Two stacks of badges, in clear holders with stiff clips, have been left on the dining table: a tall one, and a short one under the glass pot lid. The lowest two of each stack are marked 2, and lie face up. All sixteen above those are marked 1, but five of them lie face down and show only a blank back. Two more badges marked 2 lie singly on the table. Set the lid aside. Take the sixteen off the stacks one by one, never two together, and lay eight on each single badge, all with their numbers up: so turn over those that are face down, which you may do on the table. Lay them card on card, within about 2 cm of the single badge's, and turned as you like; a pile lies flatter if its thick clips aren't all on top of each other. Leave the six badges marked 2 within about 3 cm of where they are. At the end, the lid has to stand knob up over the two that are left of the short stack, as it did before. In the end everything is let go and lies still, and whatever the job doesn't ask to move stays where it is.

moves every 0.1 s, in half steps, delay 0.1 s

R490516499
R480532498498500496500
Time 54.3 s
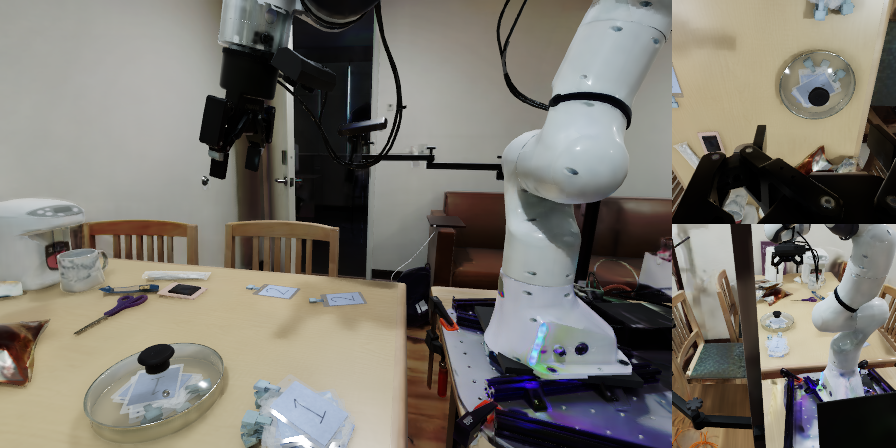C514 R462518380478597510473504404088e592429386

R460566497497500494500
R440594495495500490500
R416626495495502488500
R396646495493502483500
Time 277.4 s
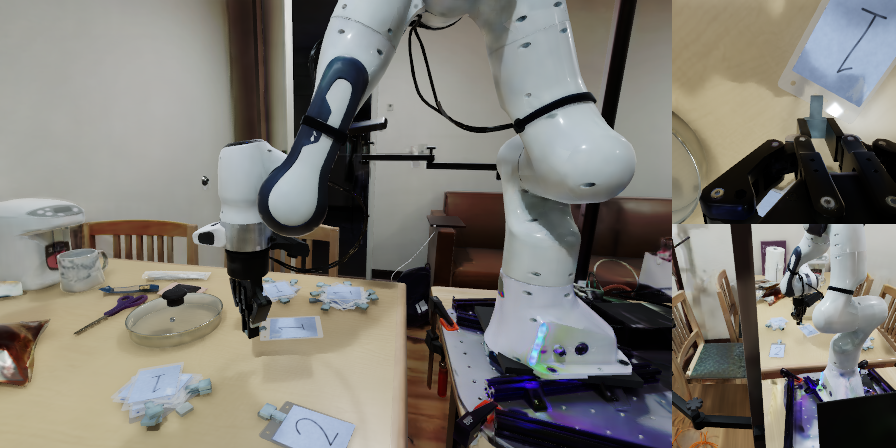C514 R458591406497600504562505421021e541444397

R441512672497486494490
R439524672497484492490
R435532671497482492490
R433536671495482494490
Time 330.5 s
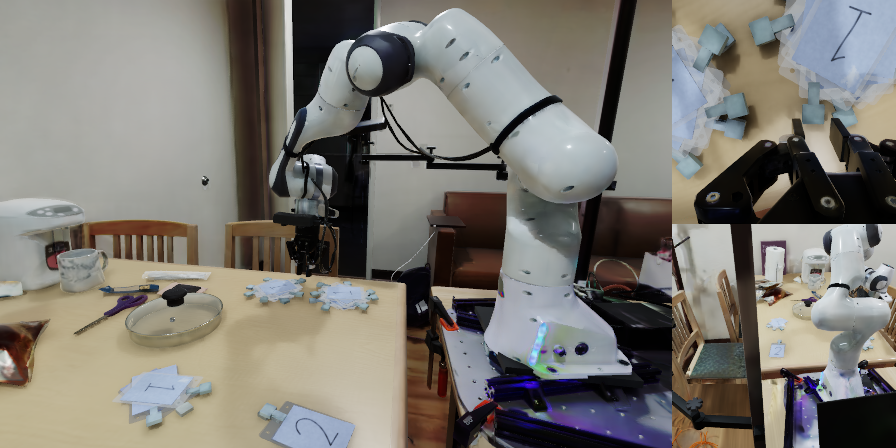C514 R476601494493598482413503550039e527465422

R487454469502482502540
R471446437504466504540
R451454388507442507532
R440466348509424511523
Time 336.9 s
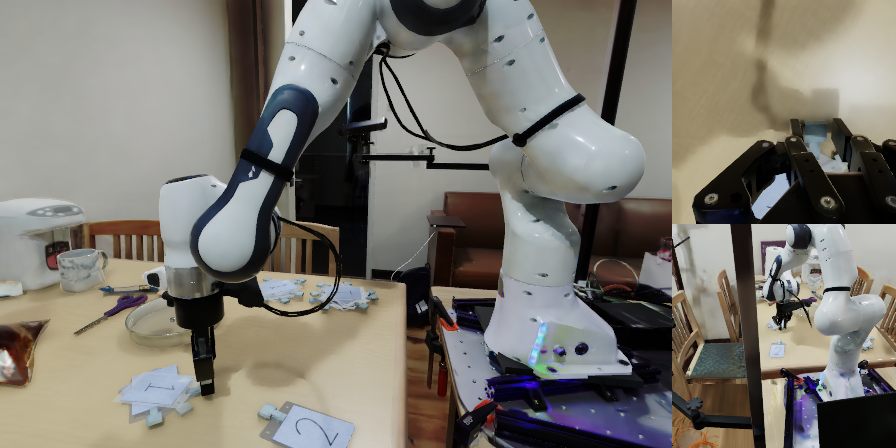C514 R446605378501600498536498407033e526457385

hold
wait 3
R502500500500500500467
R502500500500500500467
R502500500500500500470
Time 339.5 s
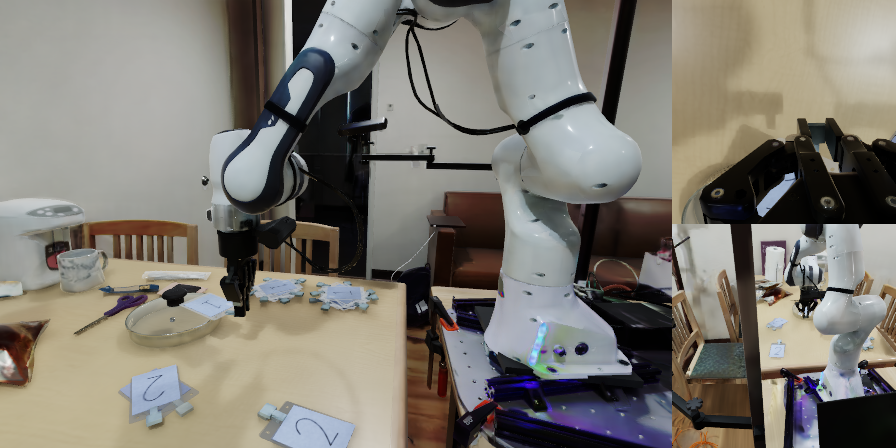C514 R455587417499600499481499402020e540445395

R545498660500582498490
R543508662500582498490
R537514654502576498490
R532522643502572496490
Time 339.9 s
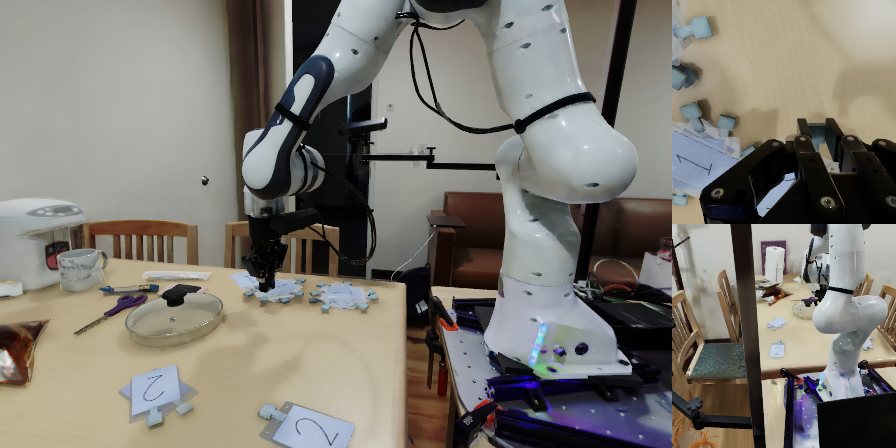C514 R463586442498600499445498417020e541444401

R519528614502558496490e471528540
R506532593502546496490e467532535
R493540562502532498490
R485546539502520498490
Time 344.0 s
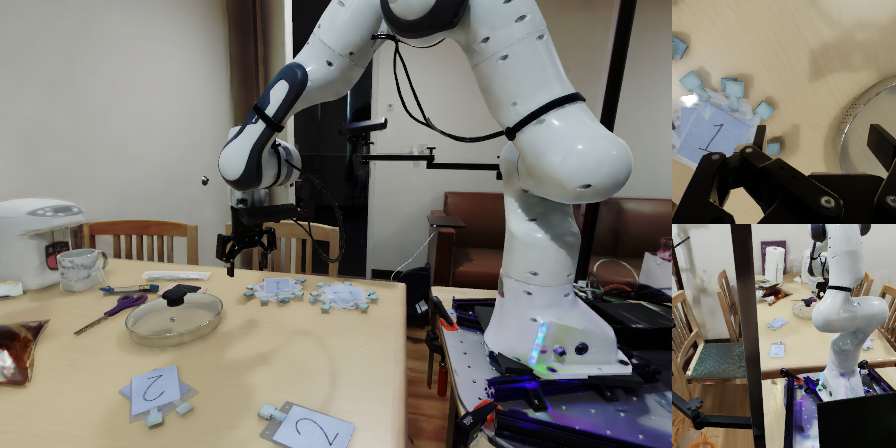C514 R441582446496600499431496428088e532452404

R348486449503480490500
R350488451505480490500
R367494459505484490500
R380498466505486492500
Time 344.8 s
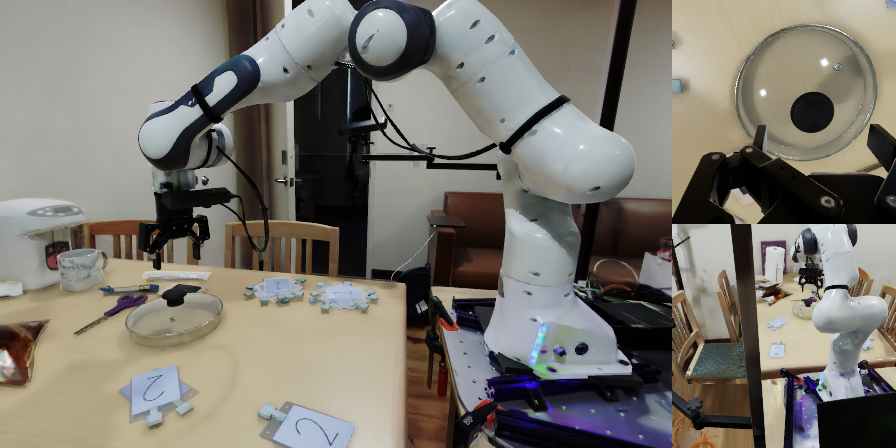C514 R409574434496600498441497419088e520466401

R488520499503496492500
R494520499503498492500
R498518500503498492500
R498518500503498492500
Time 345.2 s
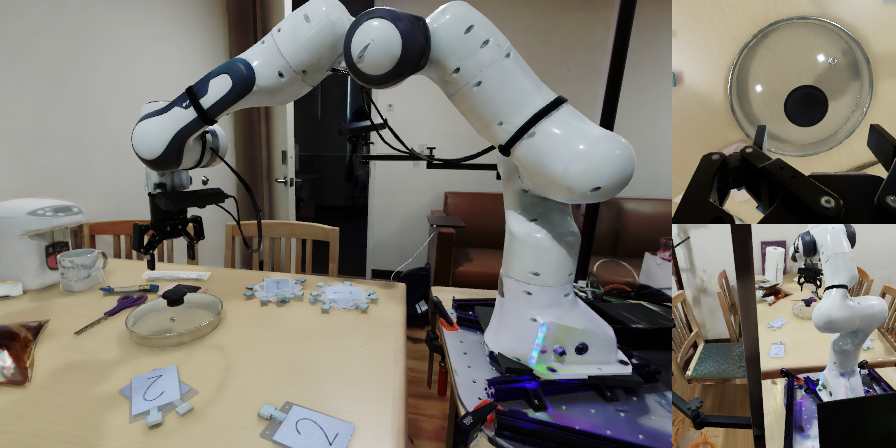C514 R408574434497600498442497419088e518469401

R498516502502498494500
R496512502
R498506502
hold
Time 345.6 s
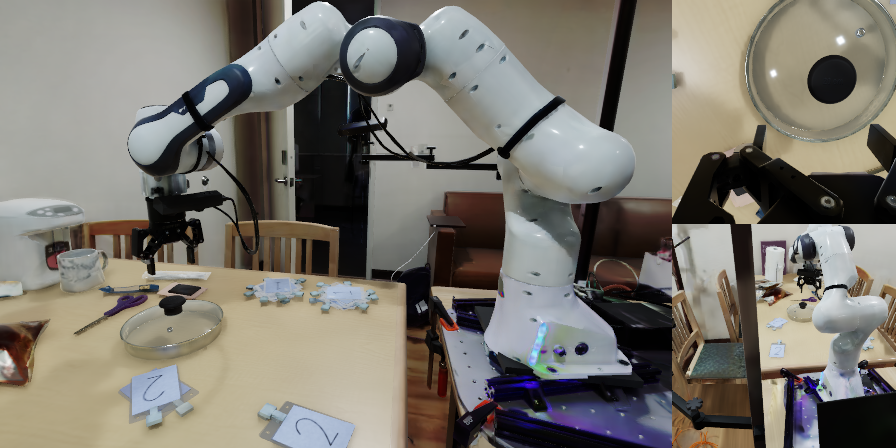C514 R408577434500600499442499418088e517471402

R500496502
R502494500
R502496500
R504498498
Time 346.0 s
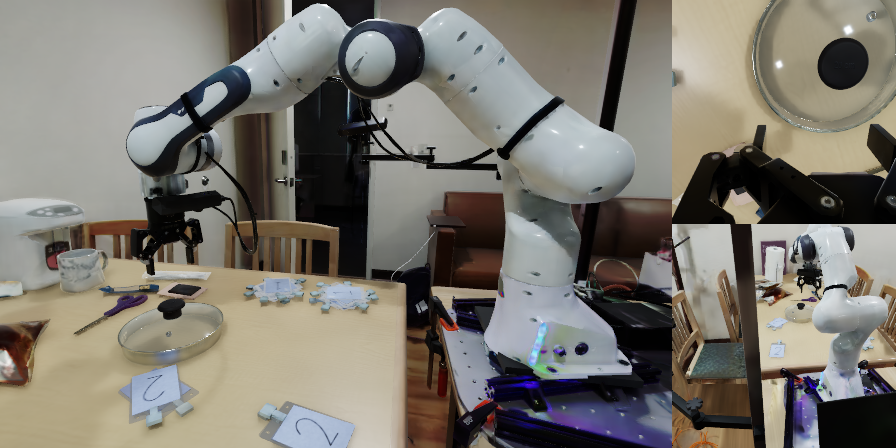C514 R407576434500600500442500418088e517471402

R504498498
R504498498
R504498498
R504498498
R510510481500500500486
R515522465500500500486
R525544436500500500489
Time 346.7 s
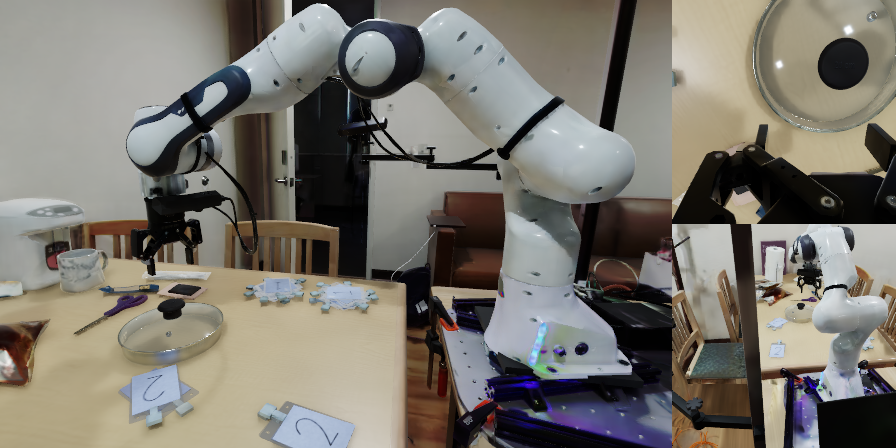C514 R408577433501600500442500418076e517471400

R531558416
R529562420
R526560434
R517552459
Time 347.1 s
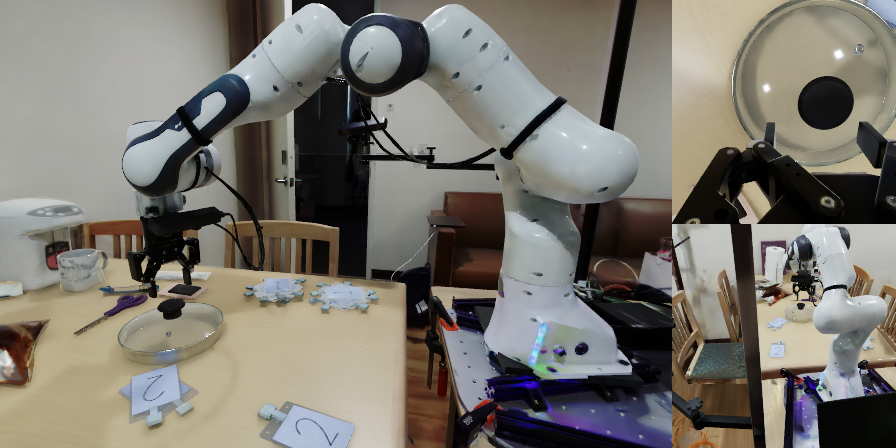C514 R412587422503600500443502418074e516471397

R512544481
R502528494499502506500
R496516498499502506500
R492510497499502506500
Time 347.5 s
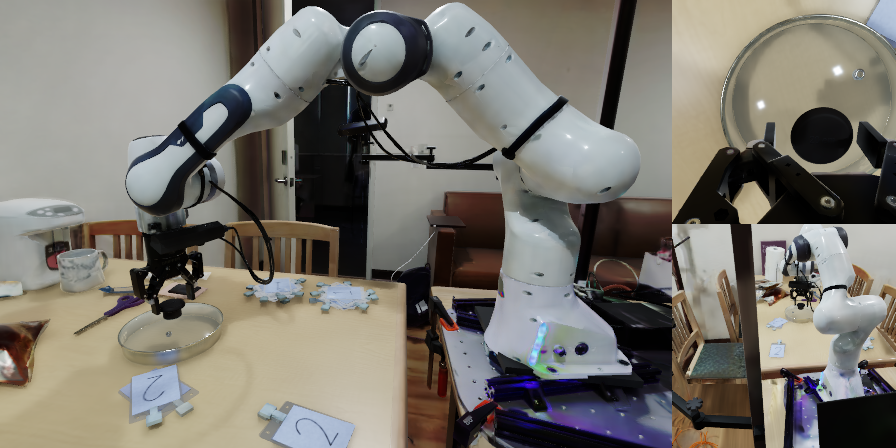C514 R414591420503600501443502418074e516471395

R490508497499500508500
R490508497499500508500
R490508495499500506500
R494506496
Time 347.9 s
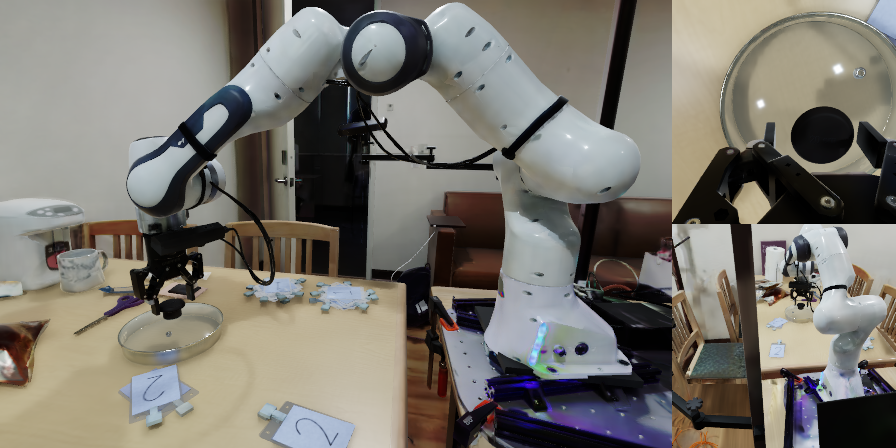C514 R414592420502600501443502418074e516471395

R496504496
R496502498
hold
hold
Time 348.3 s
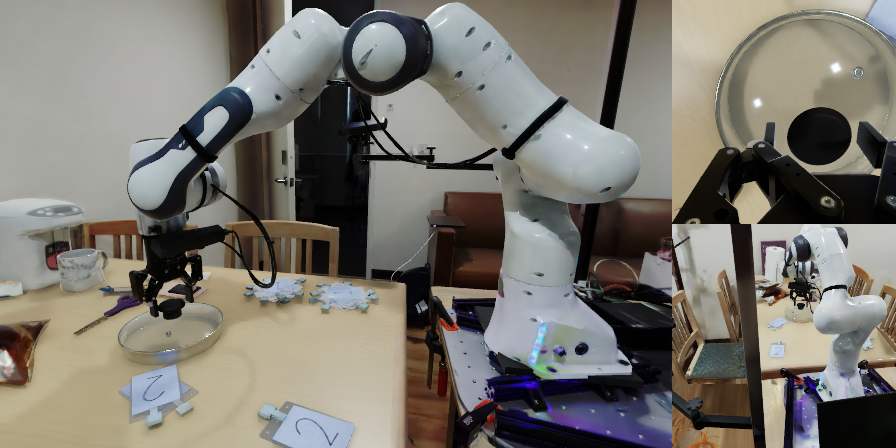C514 R413592419501600501443501418074e516471395

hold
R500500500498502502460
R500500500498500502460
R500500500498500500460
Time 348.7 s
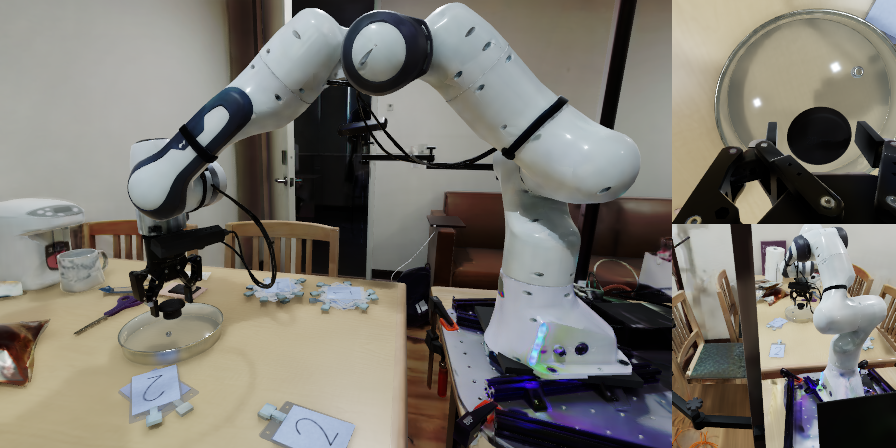C514 R413592419500600501442501418062e516471395

R500498498498500500460
R502498498498500500460
R502498498498500500460
R502498498498500500460
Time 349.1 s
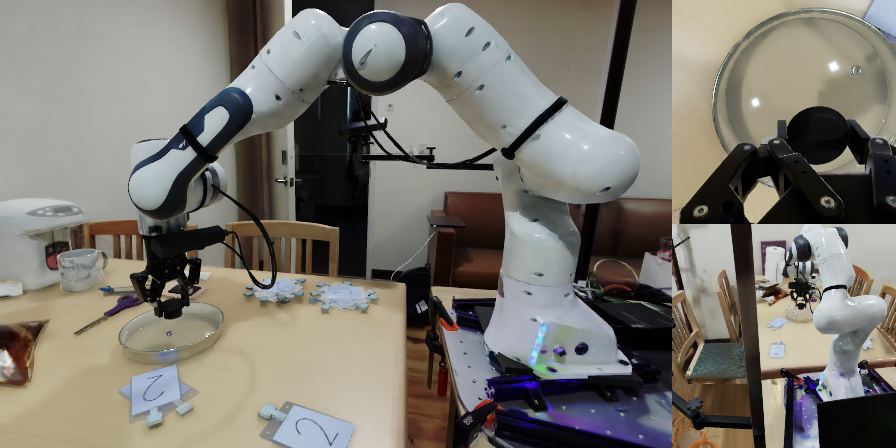C514 R413592419500600500442500418055e516471395

hold
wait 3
R502482498
R502466498
R505440488500496498490
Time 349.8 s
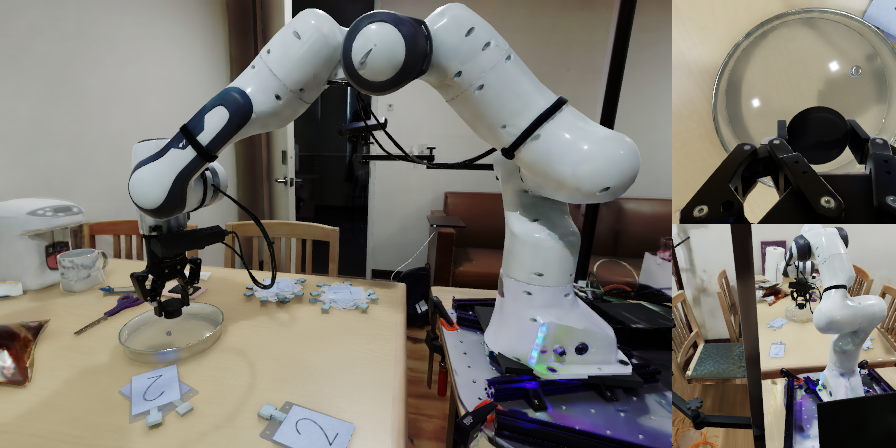C514 R413592419500600500442499419055e517471395

R510412479
R523406440502488498490
R536410407502482498490
R553430370504476498490
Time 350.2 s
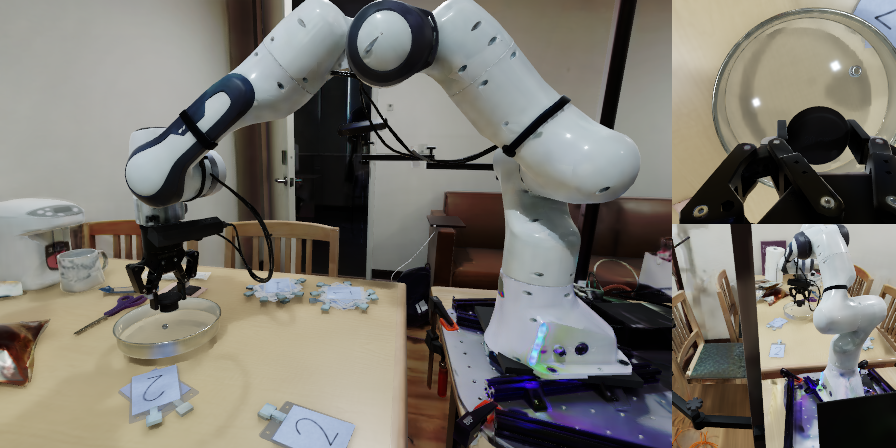C514 R413584413499600498444497417055e519466393

R565448349506472497490
R567466349508472499490
R562478359508472501490
R552486388510478503490
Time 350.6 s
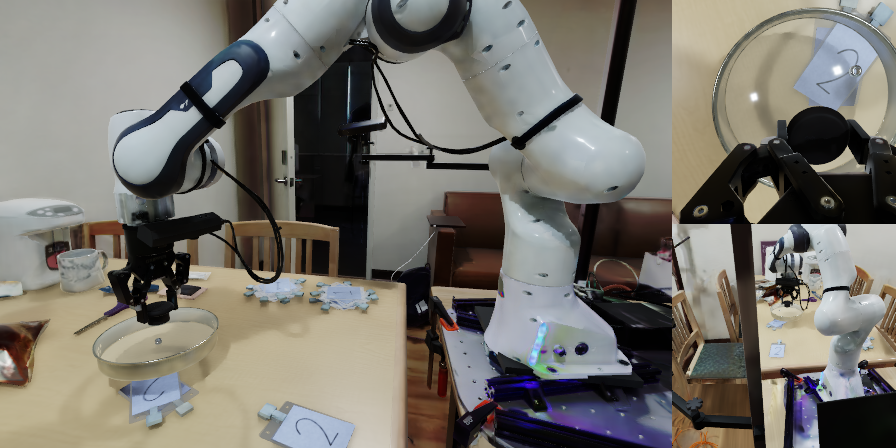C514 R423582385502600496458497409055e525459385

R541492413510482505490
R524498456510490505490
R509504485510494505490
R497496508510498505490
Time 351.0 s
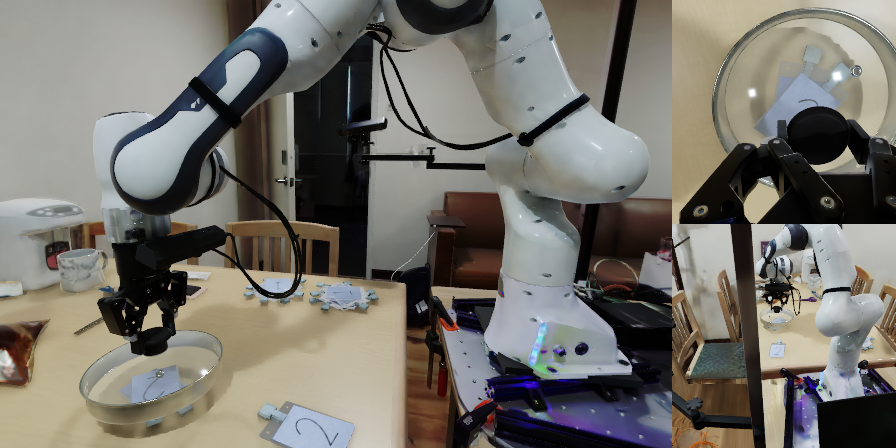C514 R429585374503600496464498407055e528457382

R491488517509500507490
R485484517507500507490
R483480515507500507490
R485480515508500505490
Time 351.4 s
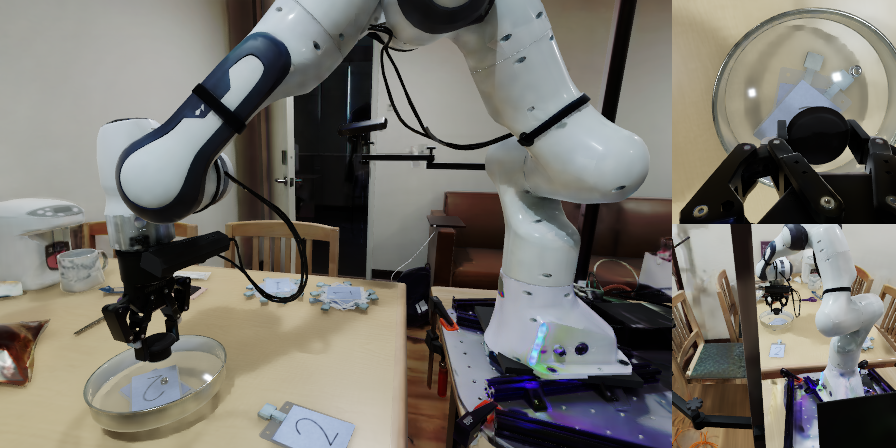C514 R429586375503600497465498407055e528456381

R485480515508500505490
R487480513508502505490
R489482509506502504490
R492488503
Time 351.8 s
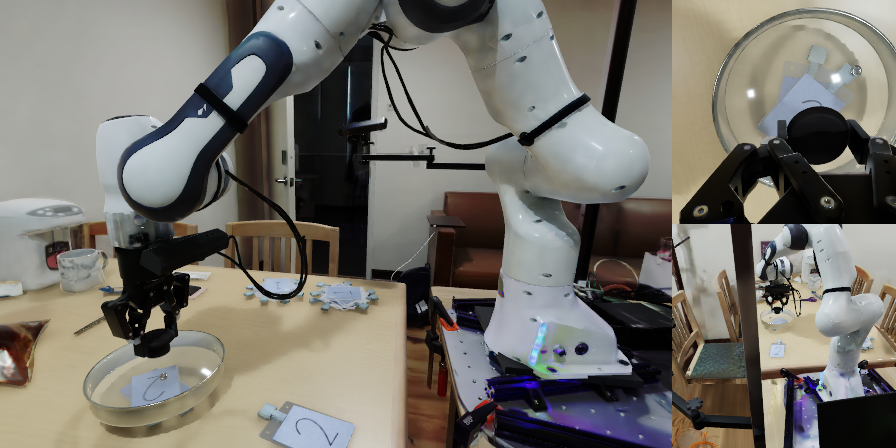C514 R427584377500600499465500406055e528456381

R496494500
hold
R502504496
R502504498
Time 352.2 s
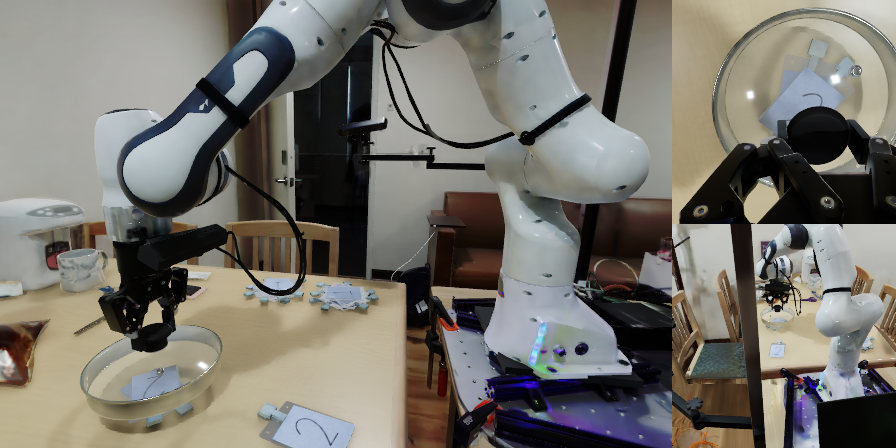C514 R427583376500600500464500407055e529455381

R502504500
R502504502
R502504502
R502504502
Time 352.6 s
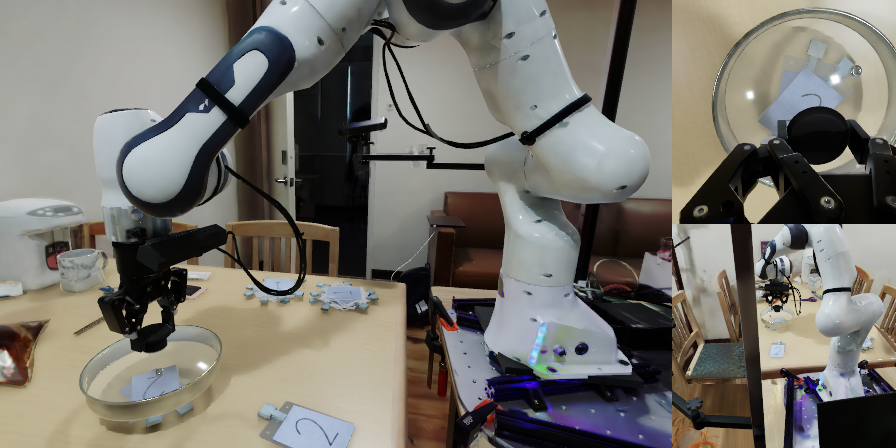C514 R427583376500600500464500407055e529455381

R500504500
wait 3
R498516500
R498528500
R498536500
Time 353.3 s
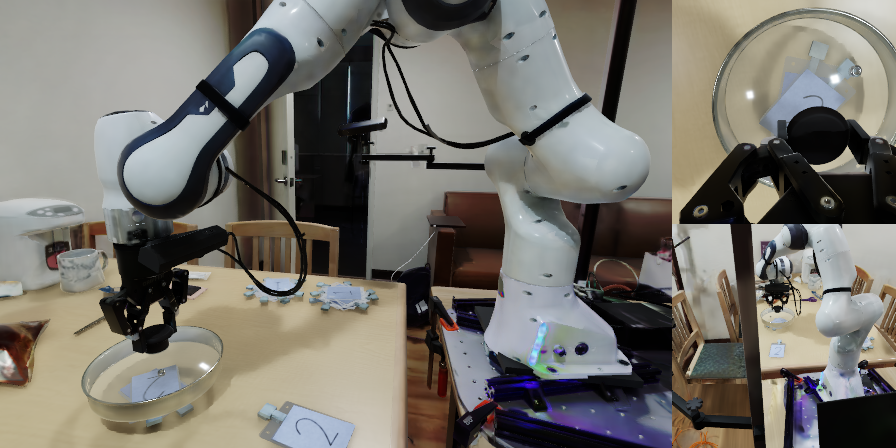C514 R427584377500600501464501407055e528456381

R496540498
R494532498
R494524496
R493518493
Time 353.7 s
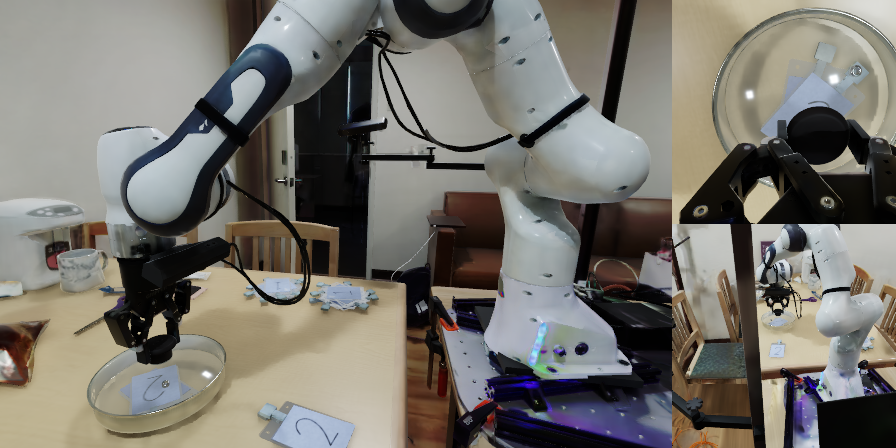C514 R428590377501600501464502407055e526458380

R493514493
R493508493
R493506491
R493502491
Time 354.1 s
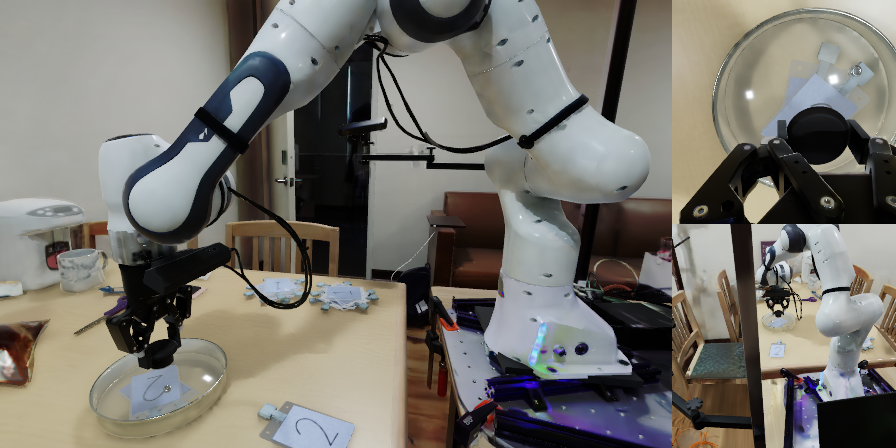C514 R428591378500600502464502407055e526459380

R493500491
R493500491
R493500491
R493500491
R495500494
R494502498
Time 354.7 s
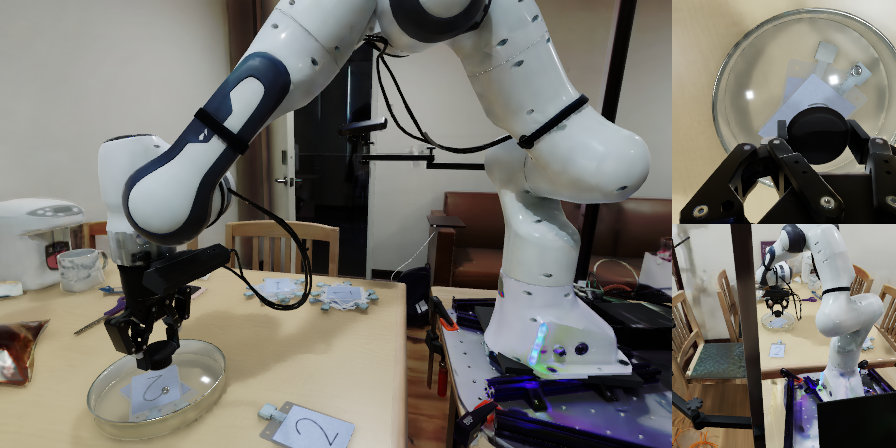C514 R427591377500600501465501406055e526459380

R496502500
R496502502
hold
hold
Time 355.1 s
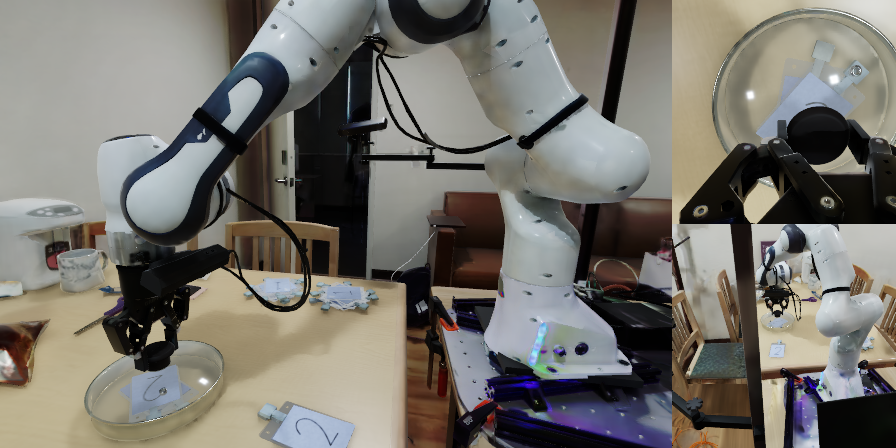C514 R427591377500600501464500407055e525459380

hold
hold
R502498498500498498533
R502498498500500498533
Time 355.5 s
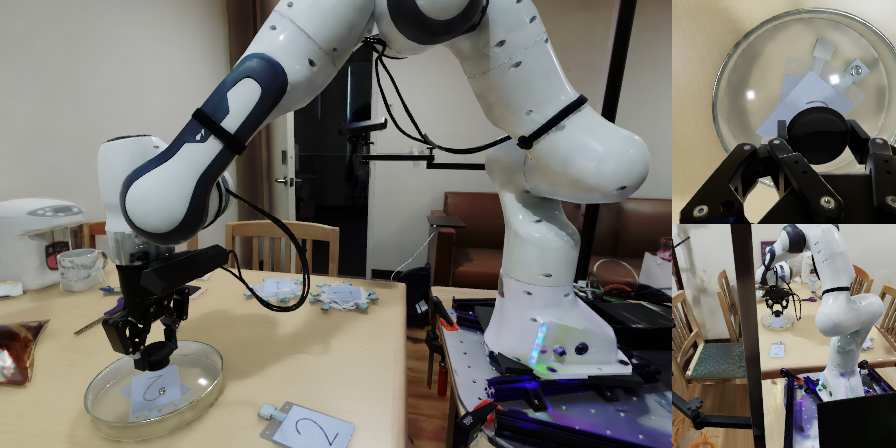C514 R427591377500600500464500407055e525460380

R502482498500500498533
R508470501500500498525
R516444501500500496516
R522418504501500494507
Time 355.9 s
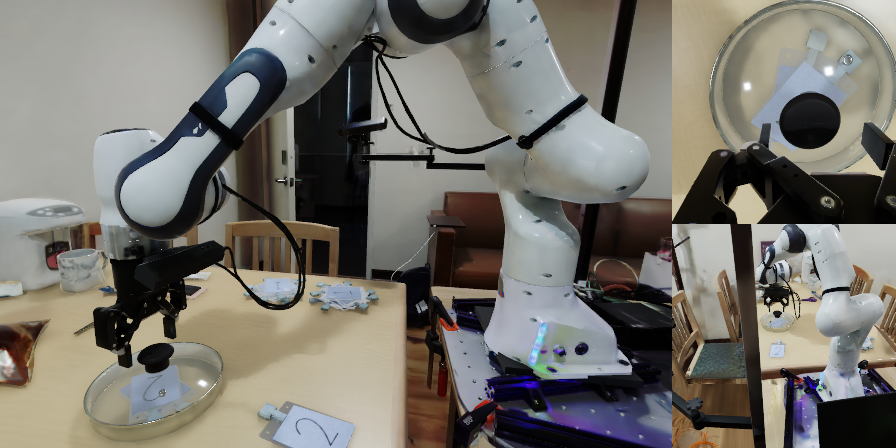C514 R424586376497600499465498407088e527457381

R526394504501500492500
R527380508503500492500
R527382510503500492500
R529392512505500492500
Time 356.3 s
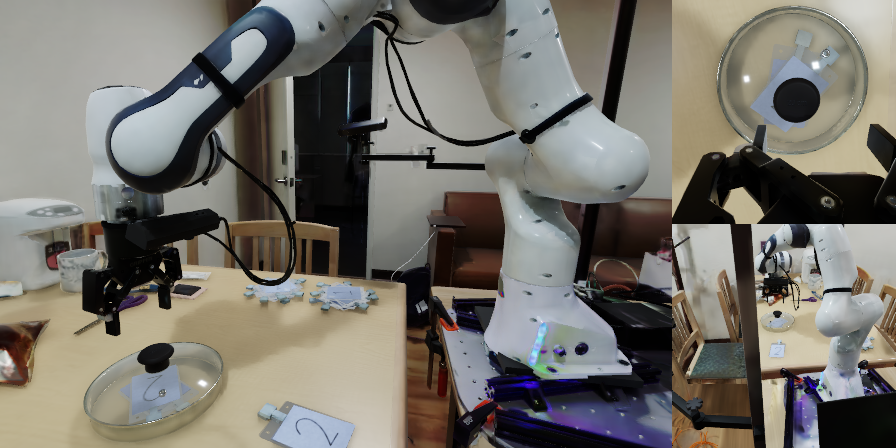C514 R423570375497600497464496407088e532452382

R529420514507500493500
R529444514509500493500
R527476514509500493500
R525496514509500493500
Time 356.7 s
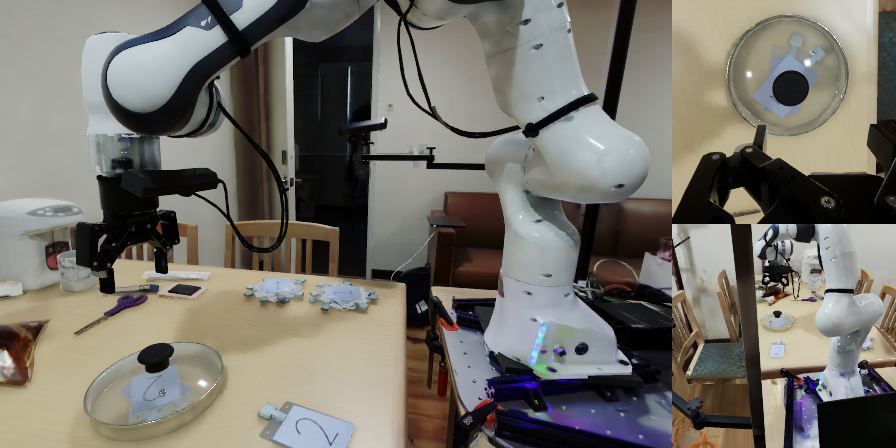C514 R424558375497600496465495406088e537448384

R523508514509502493500
R523512514509502493500
R523512514509502493500
R523512514509502493500
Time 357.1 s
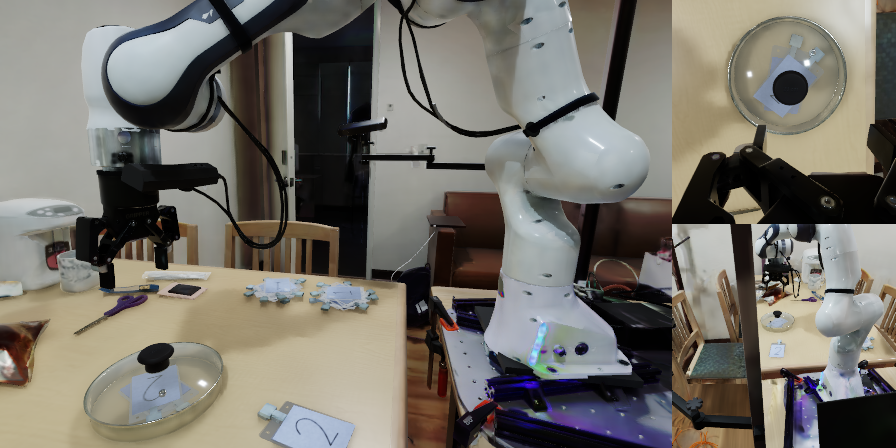C514 R424558375498600497465496406088e537447384

R519510512508502495500
R514508505506502497500
R508506501
R504502500
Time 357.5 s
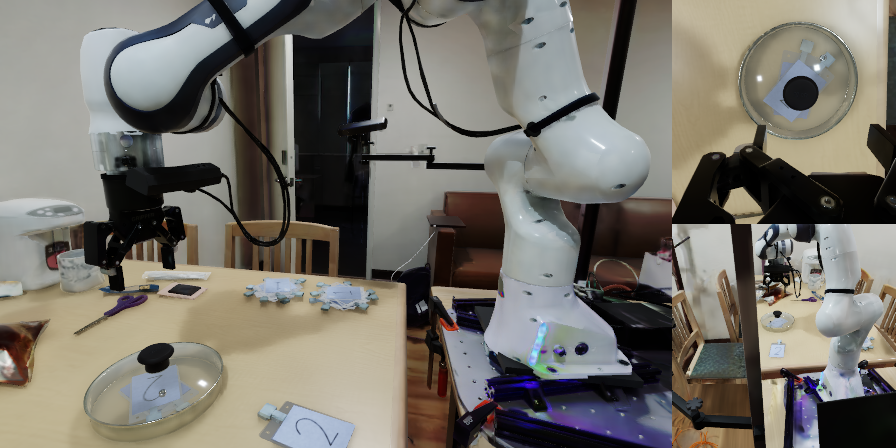C514 R427559376500600500465500406088e537447383

hold
hold
hold
hold
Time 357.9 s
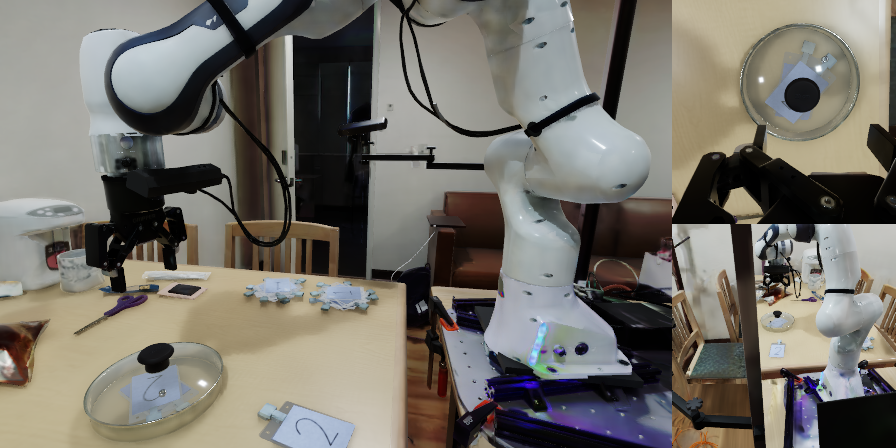C514 R427559377500600501464501407088e537447383

hold
hold
hold
hold
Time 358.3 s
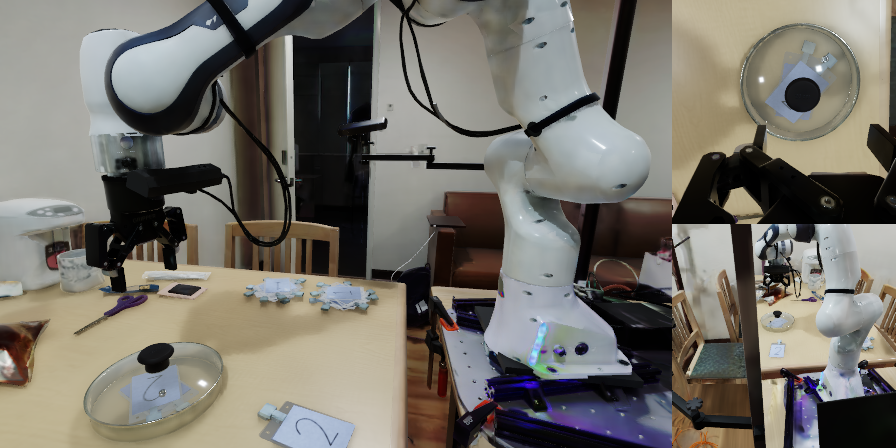C514 R427559377500600501464501407088e537447383

hold
hold
hold
hold
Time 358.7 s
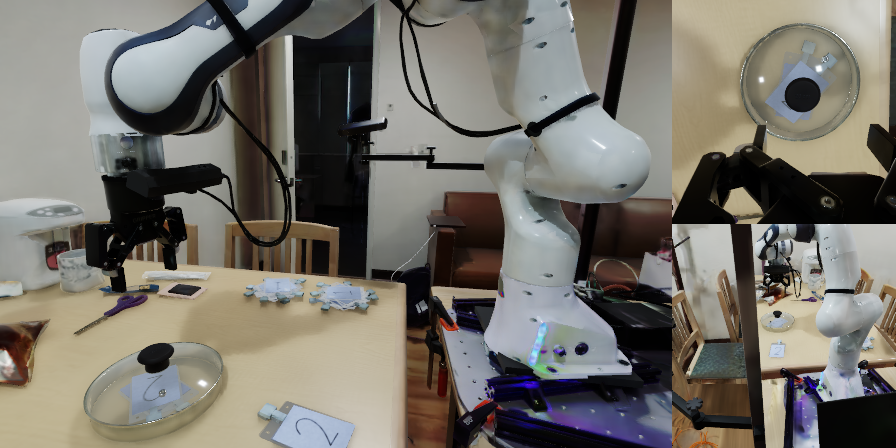C514 R427559377500600501464501407088e537447383

hold
hold
hold
hold
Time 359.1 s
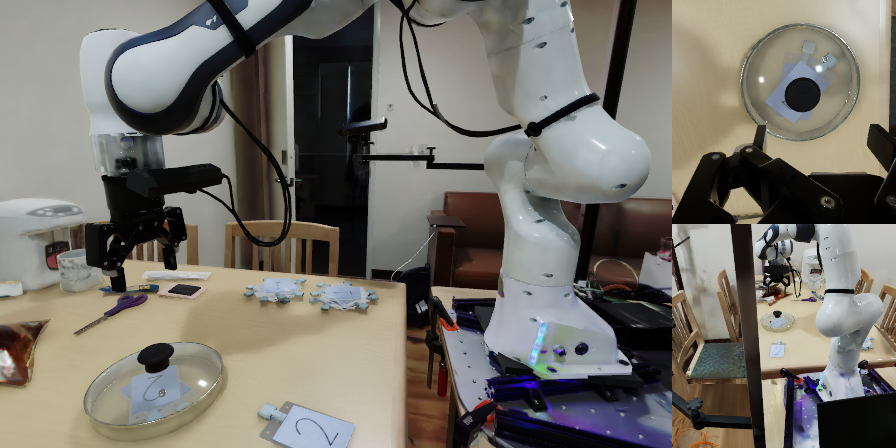C514 R427559377500600501464501407088e537447383

done
